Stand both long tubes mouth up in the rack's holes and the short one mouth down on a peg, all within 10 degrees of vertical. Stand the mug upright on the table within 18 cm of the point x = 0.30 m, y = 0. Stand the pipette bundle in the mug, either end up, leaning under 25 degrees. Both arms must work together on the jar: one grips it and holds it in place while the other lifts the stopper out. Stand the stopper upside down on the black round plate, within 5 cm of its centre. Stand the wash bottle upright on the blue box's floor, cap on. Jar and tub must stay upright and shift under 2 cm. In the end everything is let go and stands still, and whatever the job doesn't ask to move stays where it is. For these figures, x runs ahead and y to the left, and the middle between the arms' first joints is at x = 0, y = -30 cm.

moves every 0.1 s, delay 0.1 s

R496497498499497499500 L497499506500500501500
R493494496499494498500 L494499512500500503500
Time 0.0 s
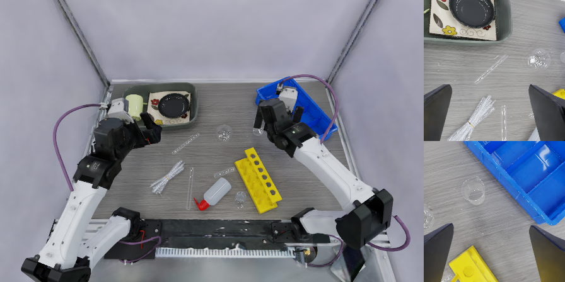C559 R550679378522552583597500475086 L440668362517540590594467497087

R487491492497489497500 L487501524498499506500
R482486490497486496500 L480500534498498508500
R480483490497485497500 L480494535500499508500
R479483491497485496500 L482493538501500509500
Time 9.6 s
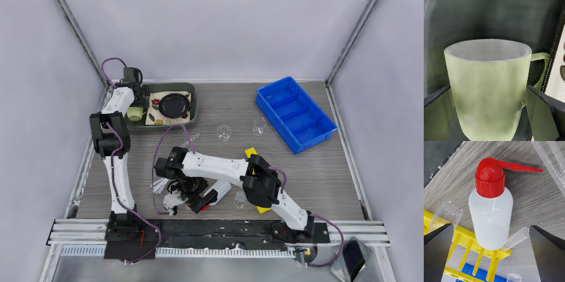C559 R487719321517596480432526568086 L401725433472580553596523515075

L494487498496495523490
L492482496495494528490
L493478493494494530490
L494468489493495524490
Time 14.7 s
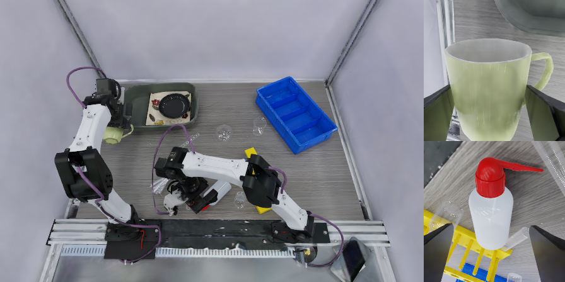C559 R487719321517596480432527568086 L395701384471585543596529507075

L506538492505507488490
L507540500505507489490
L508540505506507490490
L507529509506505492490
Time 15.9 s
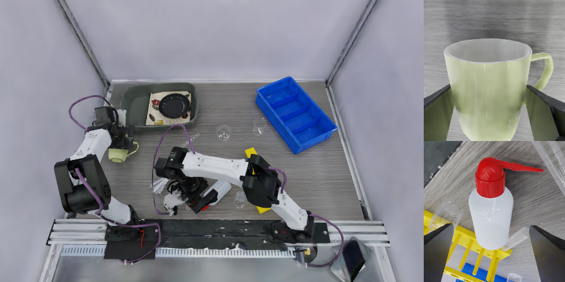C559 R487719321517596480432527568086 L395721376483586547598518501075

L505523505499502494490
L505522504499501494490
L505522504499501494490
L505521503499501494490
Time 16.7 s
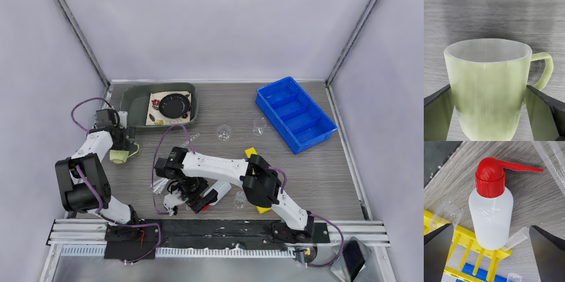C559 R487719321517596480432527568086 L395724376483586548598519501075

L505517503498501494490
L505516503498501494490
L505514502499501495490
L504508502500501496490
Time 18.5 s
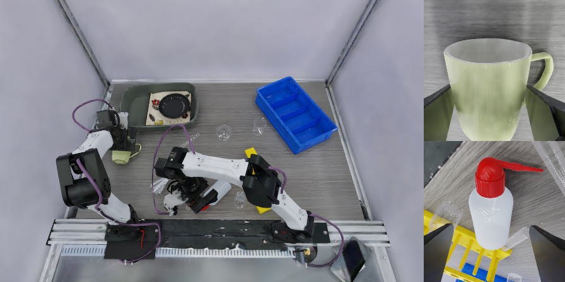C559 R487719321517596480432527568086 L396728377487587548599514500080

hold
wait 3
L501486498501500500500
L501472498502500501500
L502458492502499500500
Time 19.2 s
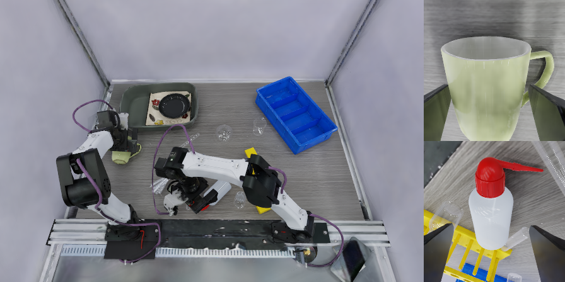C559 R487719321517596480432527568086 L397728376488588547599514500086

L503443490503498500500
L503440493500498499500
L503448492494498498500
L502468495484498495500
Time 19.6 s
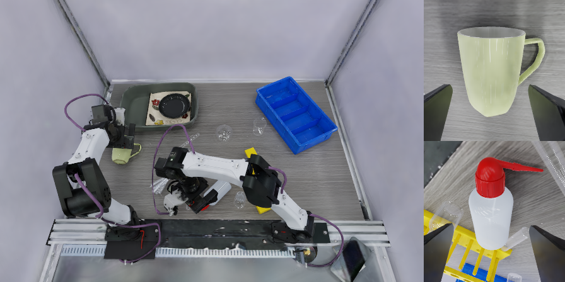C559 R487719321517596480432527568086 L397715375487587548599514500086

L502486495476498492500
L503502495470497490500
L504508491467497490500
L504505489470497491500
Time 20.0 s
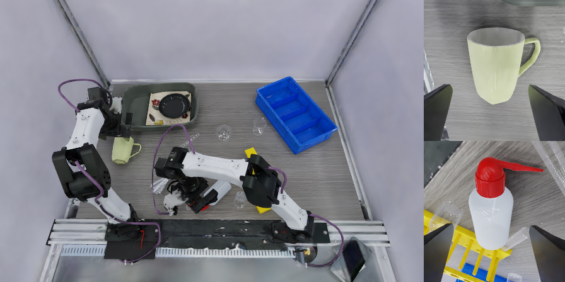C559 R487719321517596480432527568086 L396711379492595531600509499086

L503500489474498493500
L503497489477499493500
L503494487483499495500
L503494490487499496500
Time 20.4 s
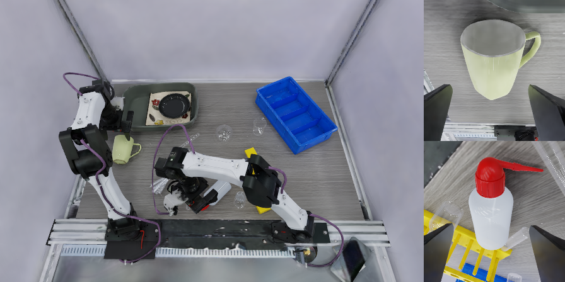C559 R487719321517596480432527568086 L396714381497600508600503499086

L502493491490499497500
L501492496492500498500
L501493496494500499500
L502494494495500499500
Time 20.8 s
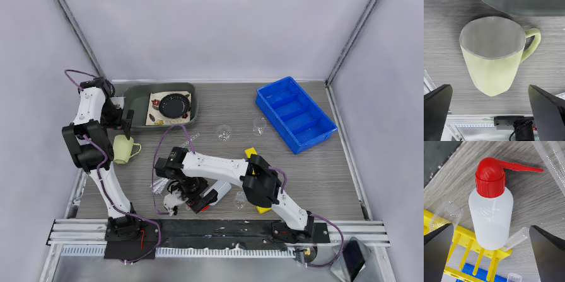C559 R487719321517596480432527568086 L395714381499600501600501499086

L502493492496500499500
L502492494
L502493495
L501493496
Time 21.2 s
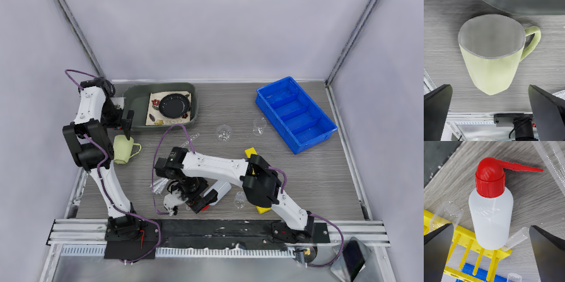C559 R487719321517596480432527568086 L396714380500600498600500499086

L501494496
L501496497
L501499497
hold
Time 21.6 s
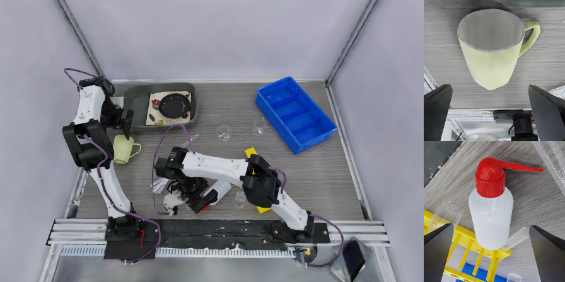C559 R487719321517596480432527568086 L396712380500600497600500499086

hold
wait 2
L500508500497500500500
L499515498494500501500
L500530496489500500500
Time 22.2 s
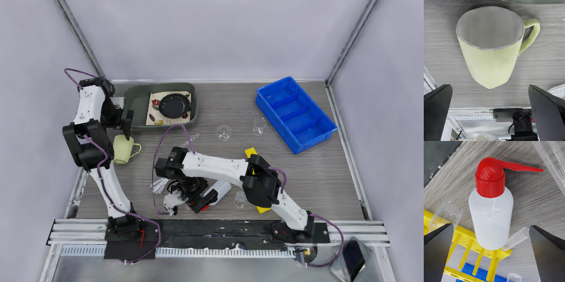C559 R487719321517596480432527568086 L396713379500600496600500499086

L500540494486500500500
L501533494488500501500
L500529495492500502500
L500524496496500502500
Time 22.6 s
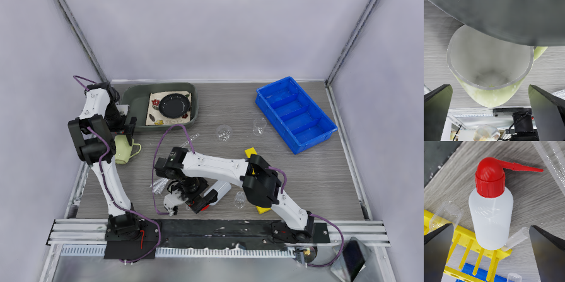C559 R487719321517596480432527568086 L396723378502599483600498499086

L501521496497500502500
L502521494497500501500
L502516495
L502511496
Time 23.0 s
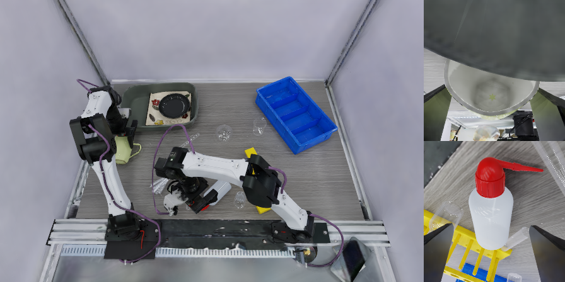C559 R487719321517596480432527568086 L395728377501598481600499499086

L502508497
L502507497
L502507496498500501460
L502507496498500501460
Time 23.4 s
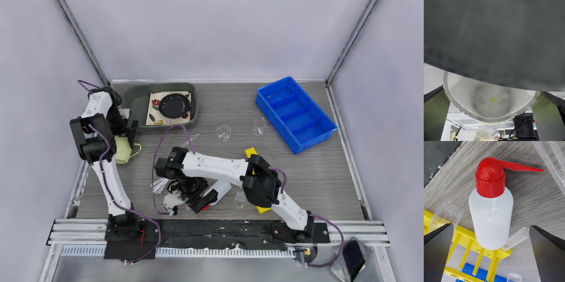C559 R487719321517596480432527568086 L395728377501598482600499499081

L501506496498500501460
L501506496498500501460
L501506496498500501460
L501506496
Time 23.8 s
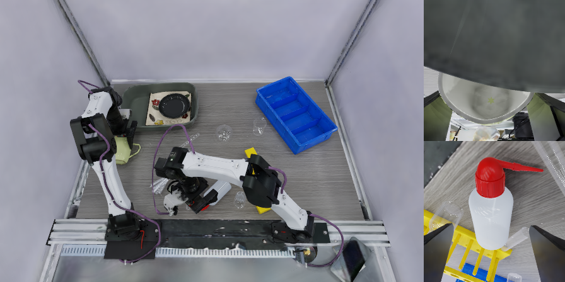C559 R487719321517596480432527568086 L395728377501598482600499499076

L501506495
L502500494497500501490
L502495492496500500490
L502484493496500500490
L502473494497500501490
L501469495
L500466497499501501490
L500472496
L501478494
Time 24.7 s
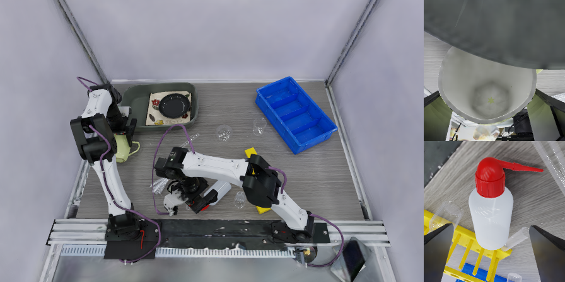C559 R487719321517596480432527568086 L396725378500598481600500499076

L501481493
L500481495
L500482496
L500482496
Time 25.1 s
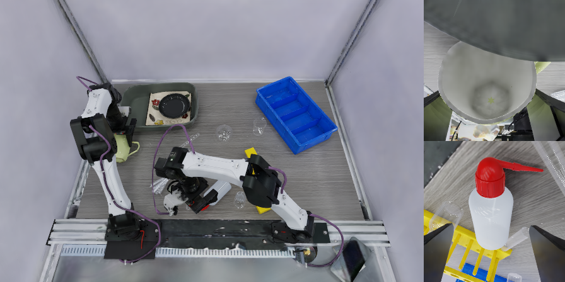C559 R487719321517596480432527568086 L396724378500598480600499499076

L500484496
L501488495
L501491496
L500493498
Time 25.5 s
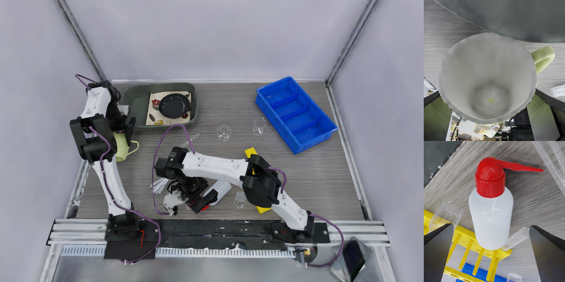C559 R487719321517596480432527568086 L396721377500598479600500499076

L500494500
L499495502
L499495502
L499496502
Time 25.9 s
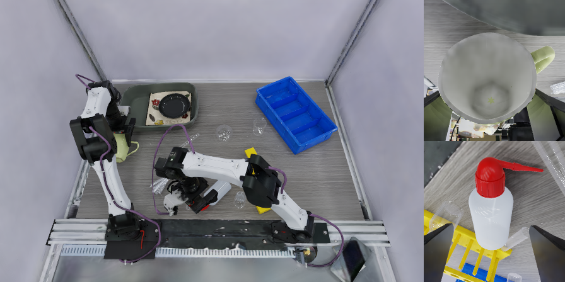C559 R487719321517596480432527568086 L396721376500598478600499499076

L499497502
hold
L500502501
L500502501
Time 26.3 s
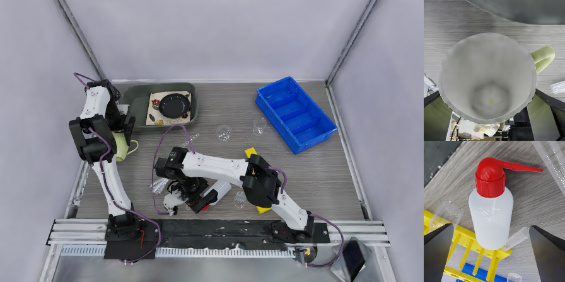C559 R487719321517596480432527568086 L396719376500598480600500499076

L500502501
L500502501
L500502501
L500502501
L500502501
L500502501
L500502501
L499500504505500500490
L498498506509500499490
L496492506517501499490
L496486503523501499490
L495484502528501498490
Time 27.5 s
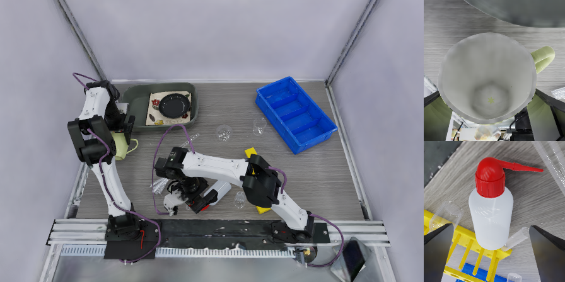C559 R487719321517596480432527568086 L396719377499599488600501498076

L493485506531500498490
L493491512532500498490
L494497516532500498490
L497500521533501498490
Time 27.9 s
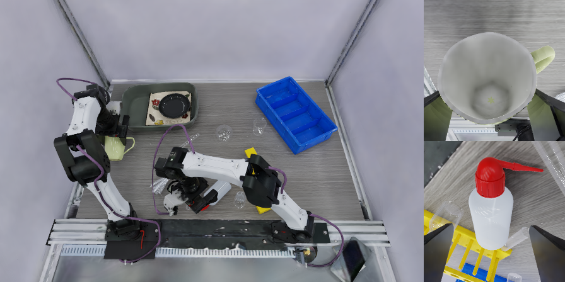C559 R487719321517596480432527568086 L395712374499599512600501499076

L497498524534501498490
L498494527536501499490
L498491530537501499490
L499489532538502500490
